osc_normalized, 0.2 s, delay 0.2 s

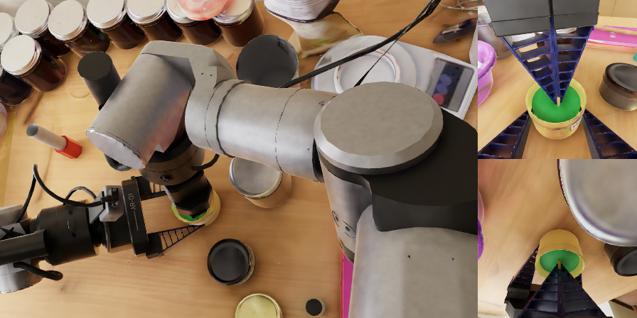R 289 91 49, -13 16 -98, -78 -62 0, 3. L 287 95 16, 32 -88 -34, -94 -34 0, 64. Camera 163 -205 740, 26 30 -92, 9 -95 -28

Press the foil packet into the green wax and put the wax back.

[0.001, 0.002, -0.003, 0.000, 0.000, 0.000, 1.00, 0.000, 0.000, 0.000, 0.000, 0.000, 0.000, 0.55]
